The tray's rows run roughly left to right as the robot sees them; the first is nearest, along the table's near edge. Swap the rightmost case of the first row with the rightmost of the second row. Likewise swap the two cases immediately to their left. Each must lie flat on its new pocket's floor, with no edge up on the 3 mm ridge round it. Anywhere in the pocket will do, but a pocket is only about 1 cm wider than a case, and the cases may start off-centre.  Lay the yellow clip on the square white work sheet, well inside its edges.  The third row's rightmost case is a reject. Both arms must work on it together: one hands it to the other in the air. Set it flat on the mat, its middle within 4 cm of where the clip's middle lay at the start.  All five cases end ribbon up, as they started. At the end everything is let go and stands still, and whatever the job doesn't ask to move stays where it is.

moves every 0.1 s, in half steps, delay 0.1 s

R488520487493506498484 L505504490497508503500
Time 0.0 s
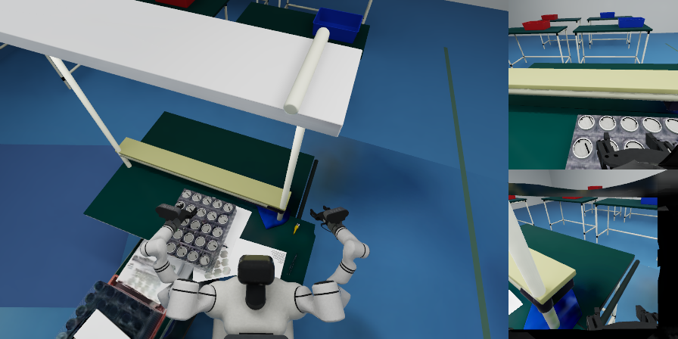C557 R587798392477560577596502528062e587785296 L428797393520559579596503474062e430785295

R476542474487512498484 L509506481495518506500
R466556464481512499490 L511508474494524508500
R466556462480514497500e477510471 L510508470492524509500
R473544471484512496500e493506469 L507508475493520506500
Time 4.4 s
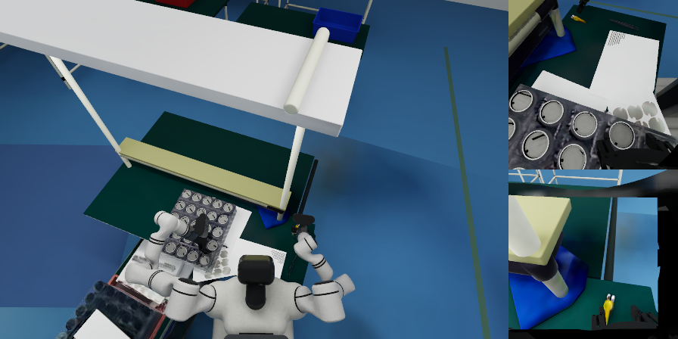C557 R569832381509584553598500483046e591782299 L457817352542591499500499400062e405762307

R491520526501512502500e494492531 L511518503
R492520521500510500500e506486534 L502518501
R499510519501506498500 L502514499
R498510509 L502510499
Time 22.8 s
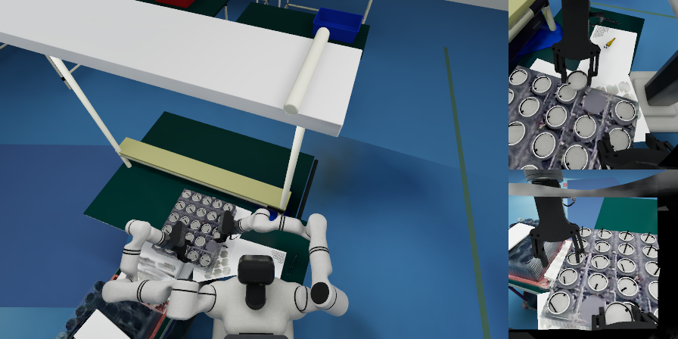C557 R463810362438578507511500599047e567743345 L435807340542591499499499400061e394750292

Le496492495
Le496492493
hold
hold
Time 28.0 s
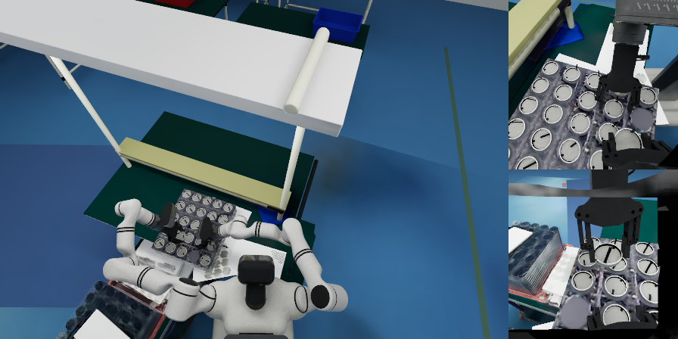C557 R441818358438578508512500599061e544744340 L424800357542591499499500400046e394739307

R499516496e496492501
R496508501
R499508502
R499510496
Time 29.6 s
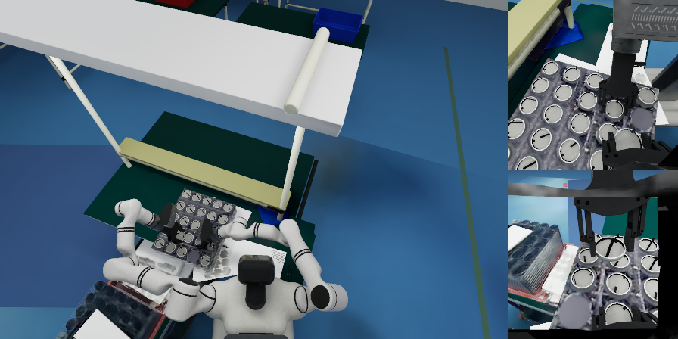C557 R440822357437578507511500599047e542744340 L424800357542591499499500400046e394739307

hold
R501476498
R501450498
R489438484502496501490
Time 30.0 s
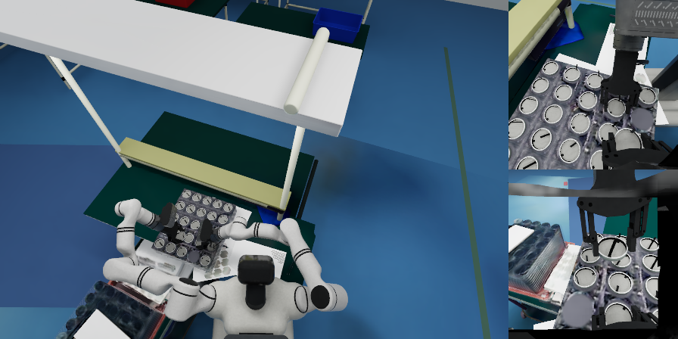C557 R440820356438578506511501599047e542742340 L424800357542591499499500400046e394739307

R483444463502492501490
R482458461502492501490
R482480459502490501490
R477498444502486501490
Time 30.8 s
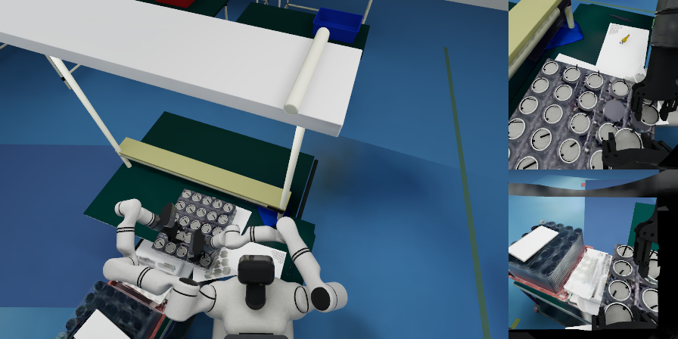C557 R435815340438578500500500600047e539738340 L424800357542591499499500400046e394739307

R495526497
R496512501e493494498
R498510501e494488500
R493502504
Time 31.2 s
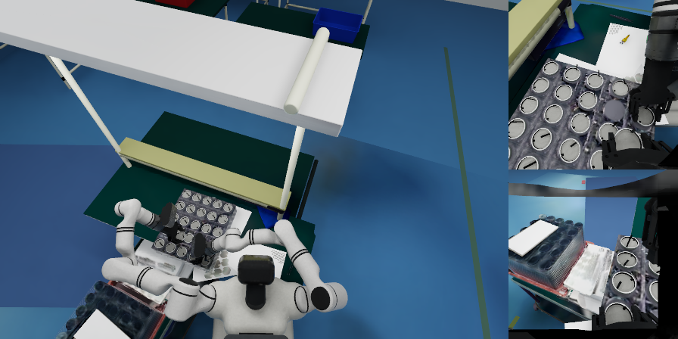C557 R435821339438578499499500600047e538741339 L424800357542591500499500400046e394737307

R495502504
R496500499498500501516
R496498499498500501516
R498498499501500502511
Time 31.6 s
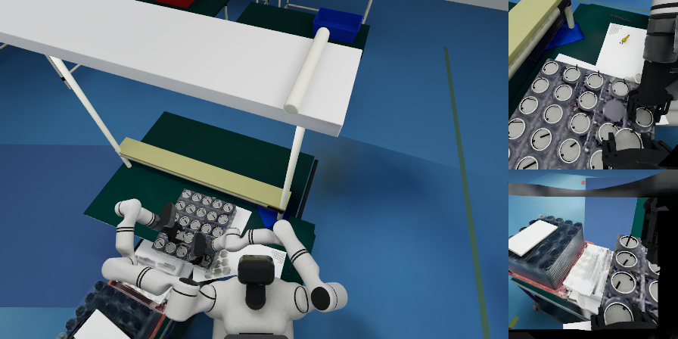C557 R435822340438578500499500600055e537741338 L424800357542591499499500400046e394737307

R498496499
R497496503
R497496505
R498498501
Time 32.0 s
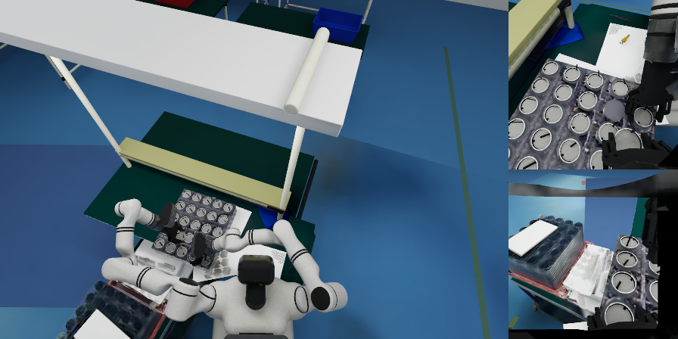C557 R434822339438578500499500600061e537740339 L424800357542591499499500400046e394737307

R500470500
R502442499
R525442514502508506500 L515506500
R550458523503516512500 L529514500
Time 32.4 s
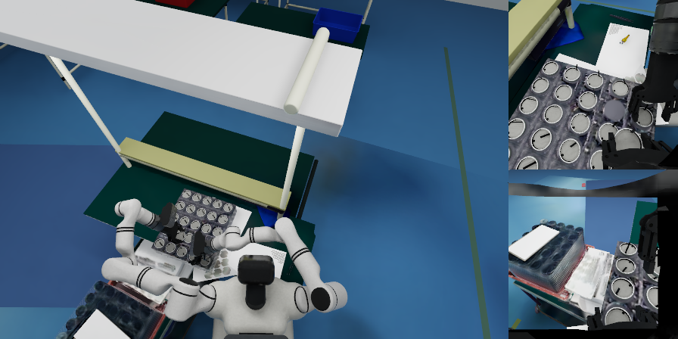C557 R435815339436577500501501600061e540736340 L424800357542591500499500400046e394738307

R555472530506514513500 L533516499
R555476532506514515500 L539520499
R563482529505518515500 L550526500
R570486533506520515500 L556528498
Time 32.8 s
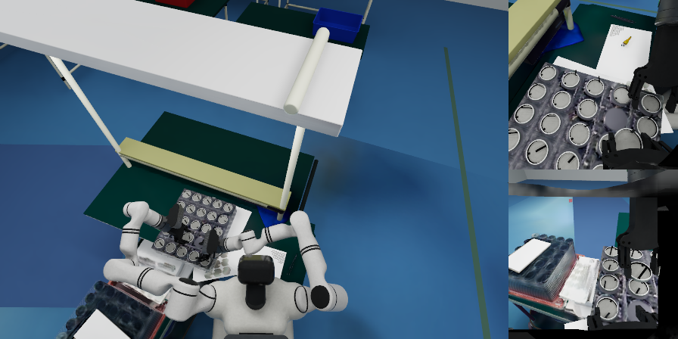C557 R446808342429570509512500599061e554735345 L432804357542591500499500400046e394740306

R542492523505512509500 L533516499
R542494523503512510500 L527522500
R555488525503518516500 L535534500
R568492534503522516500 L544540500
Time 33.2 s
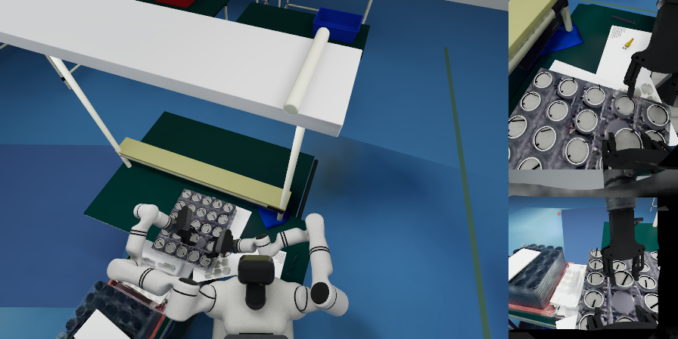C557 R456806346424563518522499597061e570744343 L439808357542591500499500400046e396745307

R568490534506522519500 L527544500
R567490537509522522500 L511546501
R550498527506516515500 L502534499
R547498526507514517500e562574407 L502522499
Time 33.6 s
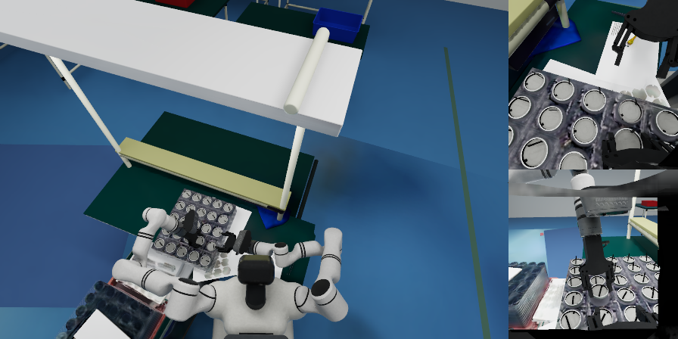C557 R469803353420551532536499593061e589759332 L444817357542591499498500400046e398750307

R552490528511516524500e565588368 L500520500
R557498531505522526500 L500518500
R550494529507520525500 L502514499
R545494526506516521500e515540389 L502508501500500500516
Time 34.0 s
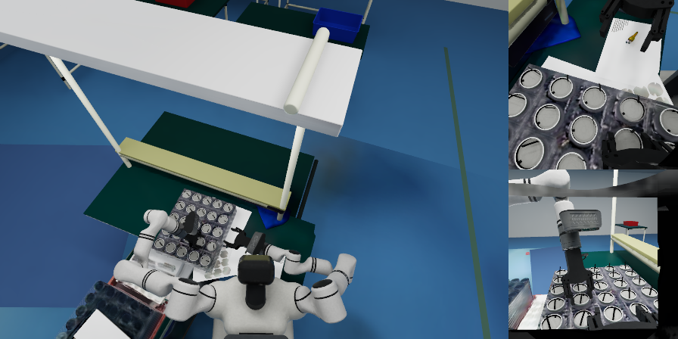C557 R479801359418535545547497588061e599773310 L444820357542591500499500400046e398752306

R540496522504514520500 L500504500500500500516
R533494519505512517500 L501502502500500500512
R530496516506512513500
R520496513505508511500 L503486503499496502500
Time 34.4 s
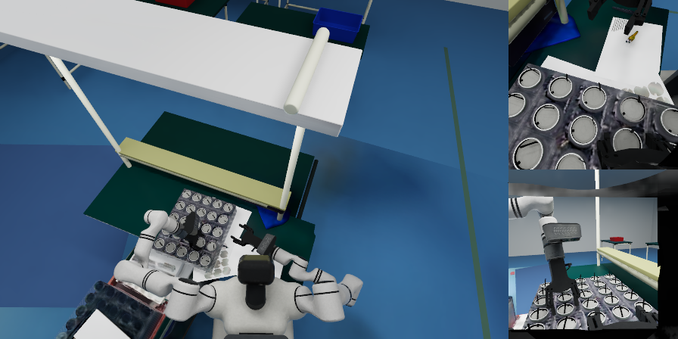C557 R487800364419522554555499583061e601778293 L444821357542591499499500400061e398752306

R515496510502506508500 L506470507499494504500
R507496504 L512468513498488513500
L518474518496480522500
R498496499 L521478521497482526500
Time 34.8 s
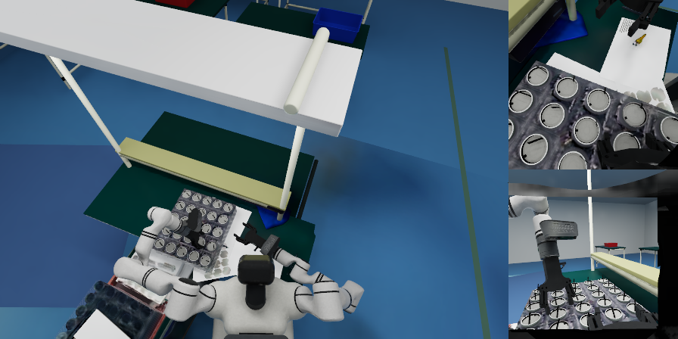C557 R490800366420518557558500581061e601779288 L446817358536593500508497400061e399749310

R498496499 L519478522497482526500
L519478523499482523500
L521480521498484521500
L517486514498490515500
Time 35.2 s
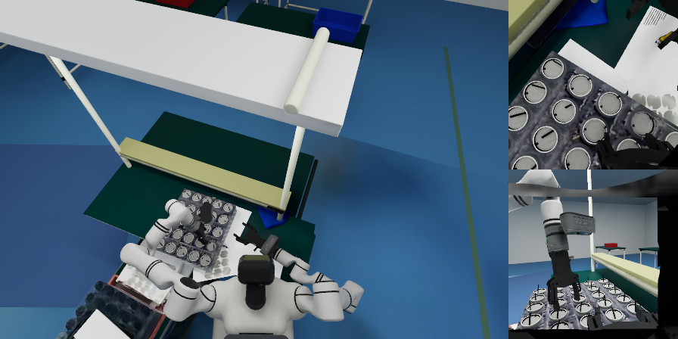C557 R490800366420518557558500581061e601779288 L449813362518598502525497403061e403745320

L514488513499492511500
L511490509498490513500
L514490511499492511500
Re493504492 L511490509498492509500
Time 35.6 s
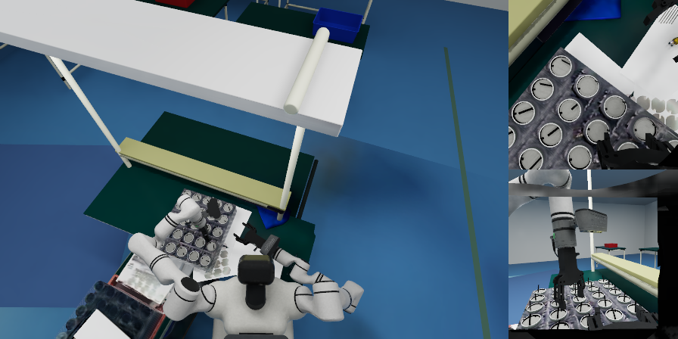C557 R490800366420518557558500581061e601779288 L452810364509600501532498405061e409742328

Re493504492 L506494505498494507500
L508494506500496506500
L506494507498494509500
L509492508498494509500
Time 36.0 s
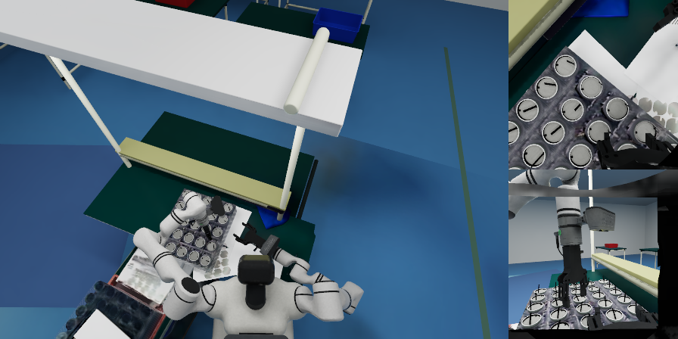C557 R490800366420518557558500581061e600779287 L453809365503600500537499407061e413741332

L508494506500494506500
L505498503
hold
hold
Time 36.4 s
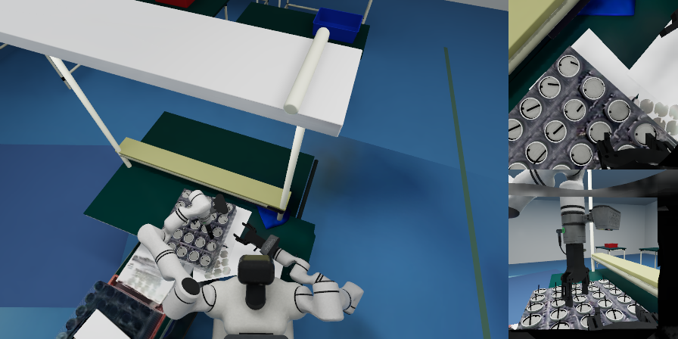C557 R490800366420518557558500581061e600779287 L454808366500600500539500408061e416740334

hold
hold
L512516507
L524532512
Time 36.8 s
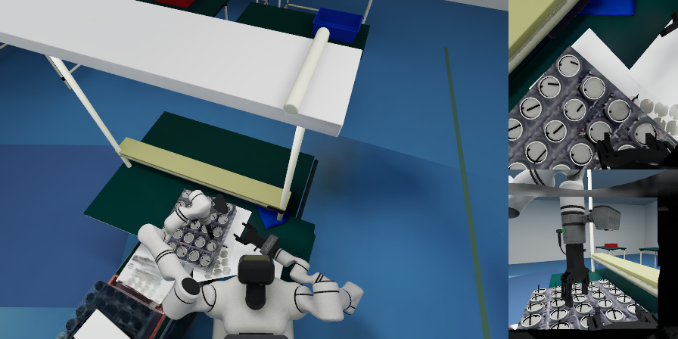C557 R490800366420518557558500581061e600779287 L455809367499600500540500408061e417740335

L538546516
L542554517
L533538511
L518526503
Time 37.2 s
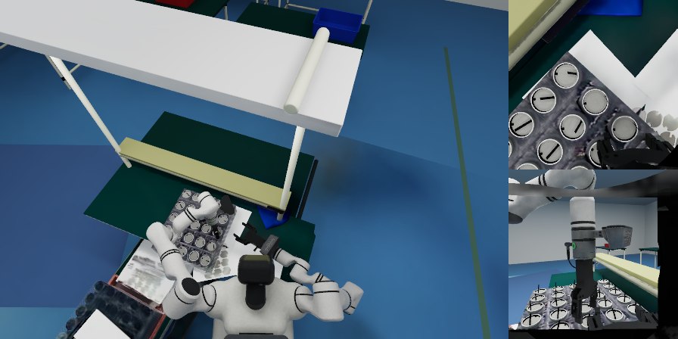C557 R490800366420518557558500581061e600779287 L461818370499600500540500408061e422744337

L505526503
L502522499
L499514498
L500508500499500498476
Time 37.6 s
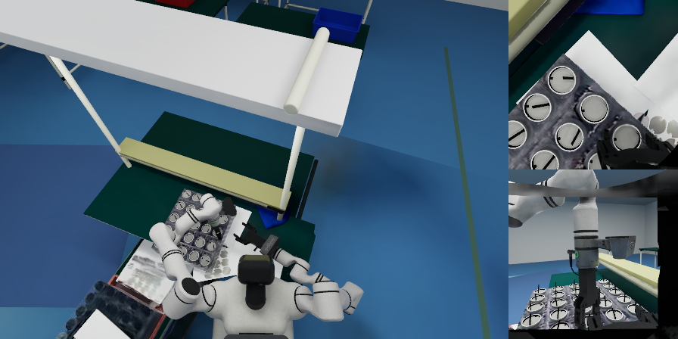C557 R490800366420518557558500581061e600779287 L462822370499600500540500408061e423747337

L500504500500500500476
L502502499500500500485
L502500499500500500491
L502500499500500500491
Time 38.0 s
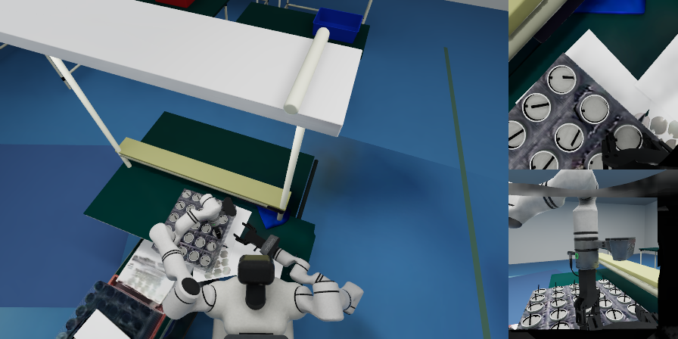C557 R490800366420518557558500581061e600779287 L462823370500600500540500408047e423747337

L502500499500500500491
L502478499
L504454499
L516448506502488499490
L525456507502476499490
L533464507500472500490
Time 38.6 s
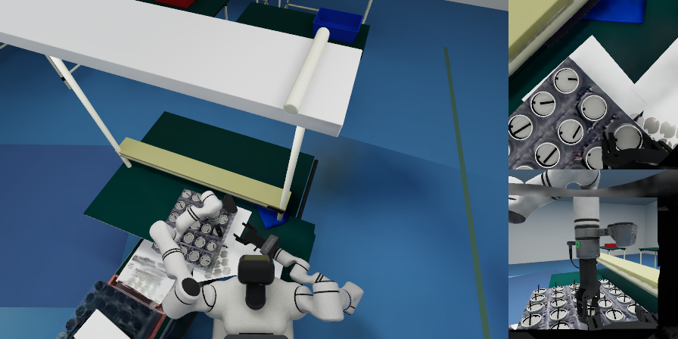C557 R490800366420518557558500581061e600779287 L464815370500600500546500411047e425744339

L537470506500470500490
L542472507499470498490
L540472507499470498490
L540470507500470500490
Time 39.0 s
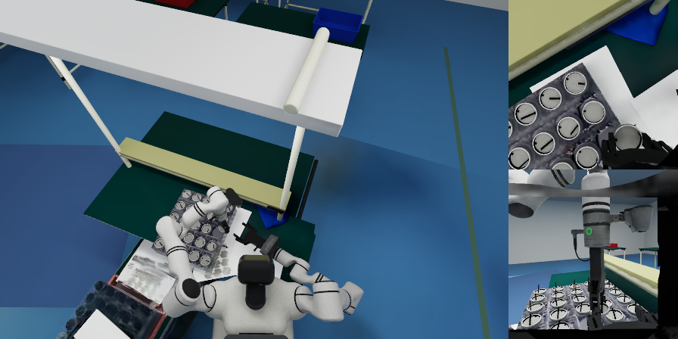C557 R490800366420518557558500581061e600779287 L471809372500600500566500425047e431741342

L541470505500470500490
L535476504500476500490
L528482504500482500490
L515488502499490498490e507482504
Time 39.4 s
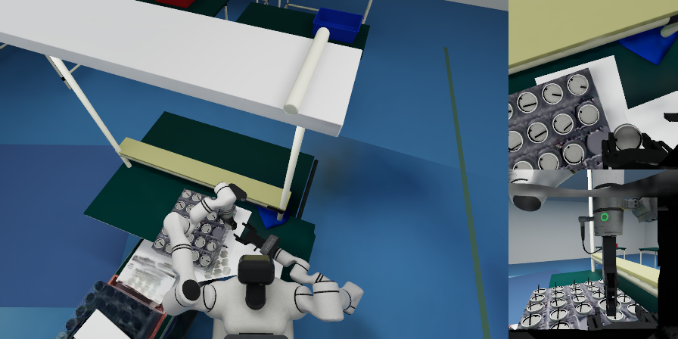C557 R490800366420518557558500581061e600779287 L479804373499600500580501440047e438738345

L504494501e496486501
L497496503
hold
hold
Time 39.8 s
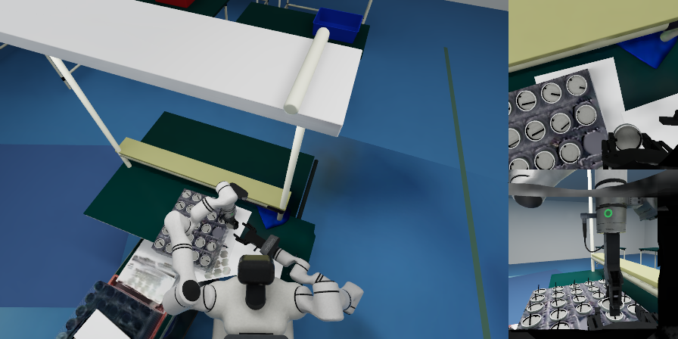C557 R490800366420518557558500581061e600780287 L480803373500600500581500442047e439736345

hold
R486504510
R472508519
R466504520
R470502517
R475502514
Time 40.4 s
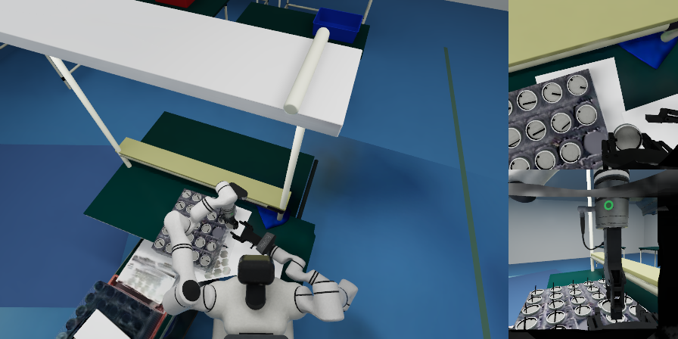C557 R485801369420518557558501581061e596782290 L480803373500600500582500442047e439736345

R480500510
R485498506
R487500506
R490502507
